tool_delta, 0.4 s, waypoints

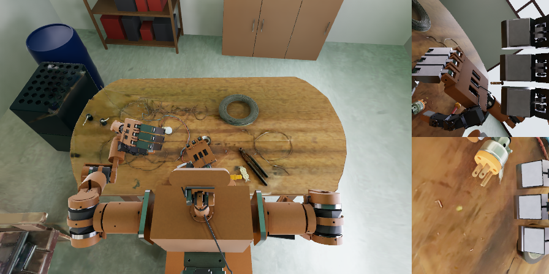R -96 1248 617, 5 100 -4, -42 -1 -91, 53, tips -133 -49 135, -153 -111 132, -129 -138 130, -107 -165 117. L -268 1010 577, 62 77 14, 74 -64 23, 35, tips -134 62 126, -131 103 124, -106 129 121, -81 153 114. Camera 1283, -2 85 53, 100 3 0

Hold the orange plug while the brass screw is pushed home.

R500499503500500500499t500500500i499499500m500500500r500500500 L500500500500500500499t500500500i500500501m500500500r501499500
